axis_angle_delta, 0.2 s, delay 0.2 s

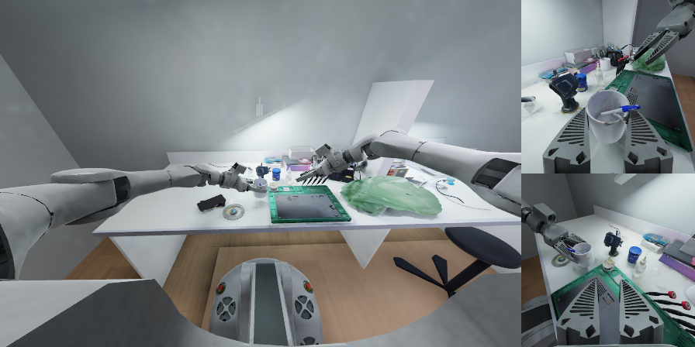R 428 -199 169, 44 59 -67, 80 -60 0, 51. L 448 20 98, 43 -75 -50, -87 -50 0, 93. Base. Camera -236 28 577, 87 -1 -50, -2 -100 0

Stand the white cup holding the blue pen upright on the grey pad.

right position: 1.5 -1.0 0.0; rotation: 0.31 0.04 -0.95 8.9; gripper: 4.0
left position: -0.8 -3.2 1.1; rotation: -0.09 -0.03 1.00 2.6; gripper: 6.6
base: 0.0 0.0 0.0
